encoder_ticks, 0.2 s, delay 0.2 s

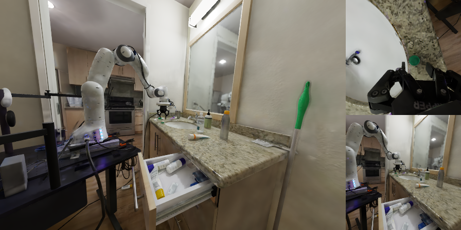R joints -18 18 6 -121 -3 139 -46, 126 567 52, 1 0 -100, -83 -56 -1, 55. Camera 829 -219 232, -58 80 -13, 80 59 5
1842,2258,2114,673,2013,3635,1522,55

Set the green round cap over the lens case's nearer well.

1833,2253,2126,671,2021,3632,1498,56
